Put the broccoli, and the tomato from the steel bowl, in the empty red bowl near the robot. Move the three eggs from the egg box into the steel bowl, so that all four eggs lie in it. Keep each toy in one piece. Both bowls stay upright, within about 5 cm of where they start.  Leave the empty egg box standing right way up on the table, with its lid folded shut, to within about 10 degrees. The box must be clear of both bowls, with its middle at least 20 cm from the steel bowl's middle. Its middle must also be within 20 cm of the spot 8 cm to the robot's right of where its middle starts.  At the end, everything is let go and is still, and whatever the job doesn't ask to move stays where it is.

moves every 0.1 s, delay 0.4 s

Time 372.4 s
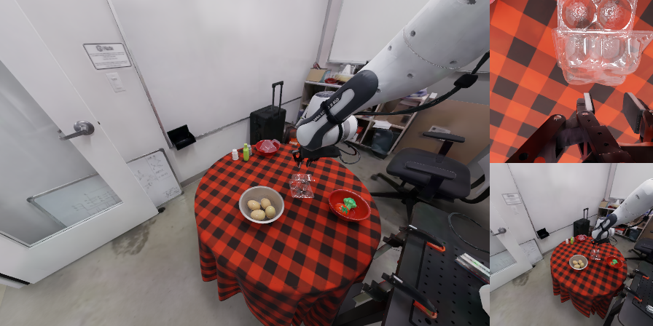C538 R565627397501599514400500508034e593490302

R499526481490499501500
R498527480491499501500
R497526480492499502500
R496519487495499502500
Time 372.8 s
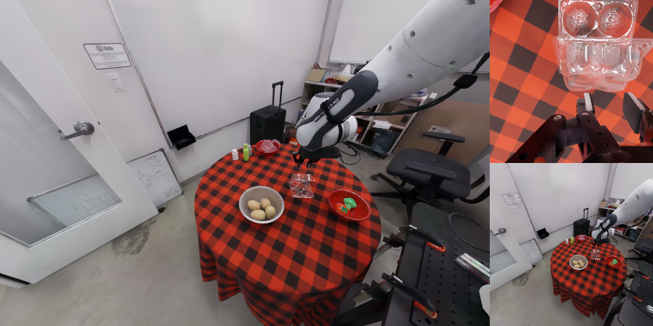C538 R565629394502599510400501508034e593490302

R496519489497499502500
R497518490498498502500
R497518490
R498516493
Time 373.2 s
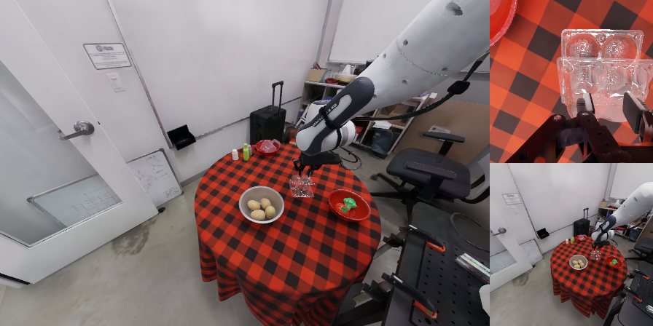C538 R565636387502600501400502508034e593492304

R499515497501499503500
R499514500502499503500
R499514501502499503500
R500514501502498502500
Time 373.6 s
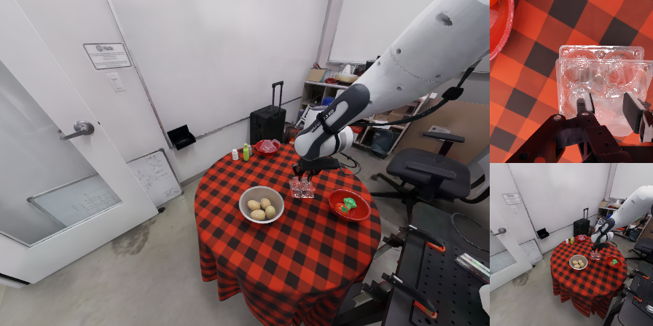C538 R564640383503600498400503508034e592493305

R500514501502498502500
R499513501502498502500
R499511502502499503500
R499508503502499503500
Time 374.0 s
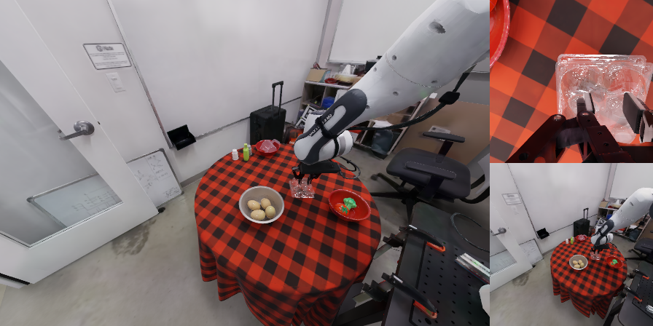C538 R564643381502600498400503508034e591494305

R500506504502499503500
R500504505502499502500
R500504505502498502500
R500504504502498502500
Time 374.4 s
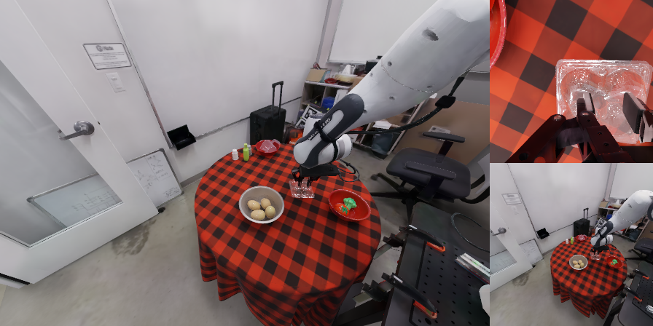C538 R564645380503600498400503508034e590496306

R501504503
R501503502
R500502501
hold
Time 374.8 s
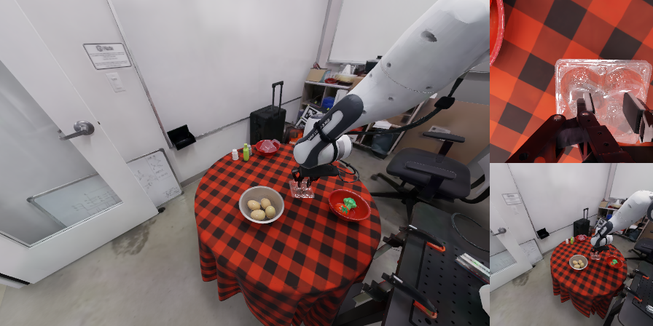C538 R564646381502600499400502508034e590496306

hold
R499489500500500500540
R500478500500500500540
R500458500499500500540
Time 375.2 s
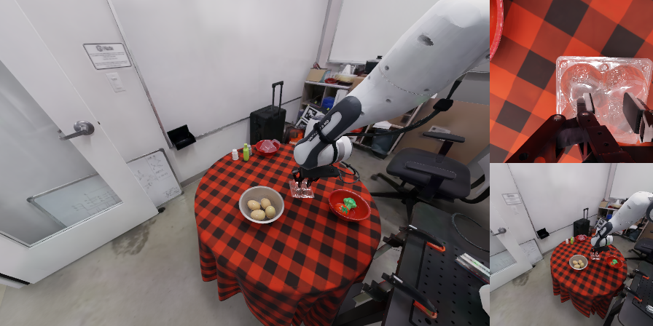C538 R564647381501600500400501507034e590497307

R501440499499500500540
R503427495498500499532
R505422491498501499523
R506431487497502498514
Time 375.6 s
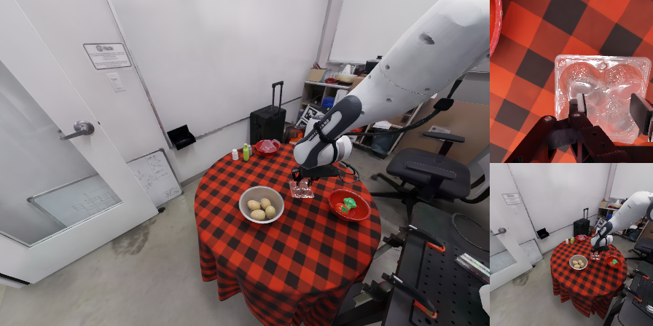C538 R563645382500600501400500507056e591494305

R507443485497502498505
R508464486497502497500
R509480487498502497500
R509490489498503496500
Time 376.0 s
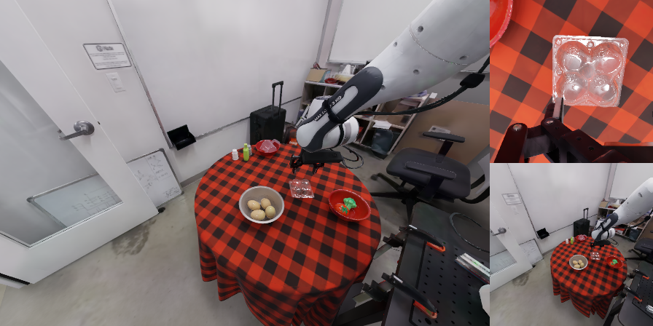C538 R562628385498600502400498505086e595487301

R508495490498503496500
R507494492498503496500
R507494493499502497500
R505493495499502497500
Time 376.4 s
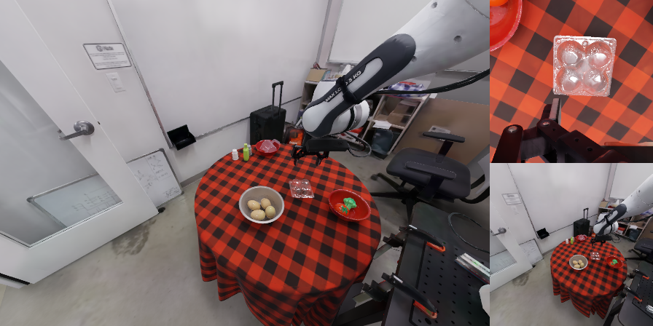C538 R562618383497600501400497505088e600480297

R503494495
R502495497
R501498498
R500500500
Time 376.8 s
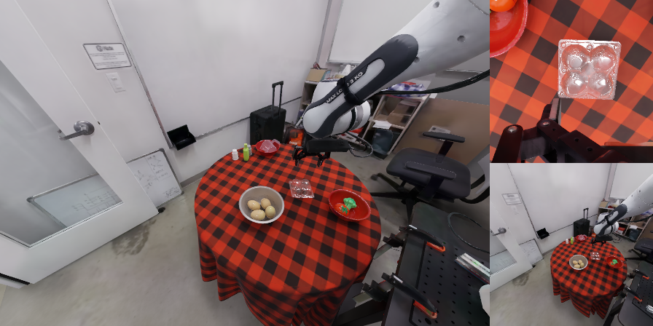C538 R563618382500600500400500506088e600480296

hold
hold
hold
hold
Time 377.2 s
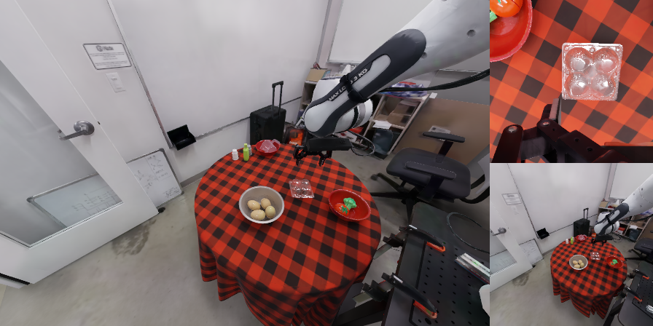C538 R564616381501600499400501507088e600479295

hold
hold
hold
hold
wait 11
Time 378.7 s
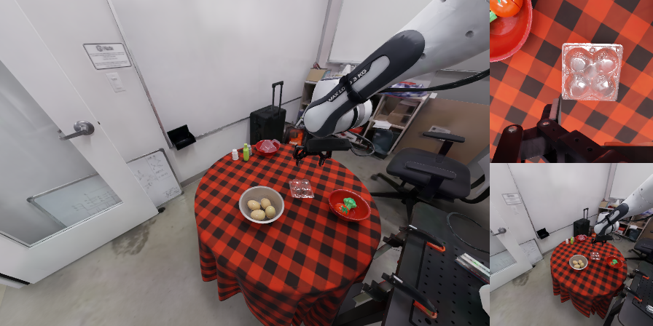C538 R564617381501600499400501507088e600479295

done
